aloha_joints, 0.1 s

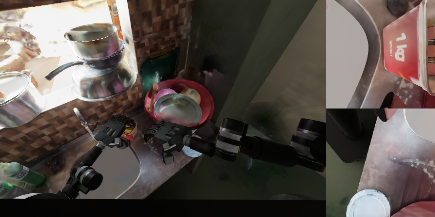R joints -46 80 16 -103 8 45 41, 407 -1 192, -37 76 -54, 83 0 -56, 112, tips -37 85 167, 54 203 221, 53 231 197, 52 250 165. L joints 71 75 126 74 141 -12 16, 562 230 85, 14 -93 -34, -93 -24 27, 86, tips -26 -97 159, 1 -186 191, -4 -210 166, -5 -227 136. Torso joints 121. Base. Camera 113 -1 862, 66 1 -75, 1 -100 -1
[1.247, 1.318, 2.200, 1.287, 2.461, -0.215, 0.283, 0.71, -0.026, -0.097, 0.159, 0.001, -0.186, 0.191, -0.004, -0.210, 0.166, -0.005, -0.227, 0.136, -0.799, 1.403, 0.284, -1.792, 0.140, 0.792, 0.710, 0.96, -0.037, 0.085, 0.167, 0.054, 0.203, 0.221, 0.053, 0.231, 0.197, 0.052, 0.250, 0.165, 0.121, 0.000, 0.000, 0.000]

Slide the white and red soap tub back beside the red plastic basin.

[1.157, 1.243, 2.347, 1.265, 2.430, -0.258, 0.203, 0.71, -0.025, -0.097, 0.159, 0.002, -0.186, 0.191, -0.004, -0.210, 0.167, -0.006, -0.227, 0.136, -0.799, 1.403, 0.284, -1.792, 0.140, 0.792, 0.710, 0.96, -0.036, 0.085, 0.167, 0.054, 0.203, 0.221, 0.053, 0.231, 0.197, 0.053, 0.250, 0.165, 0.121, 0.000, 0.000, 0.000]
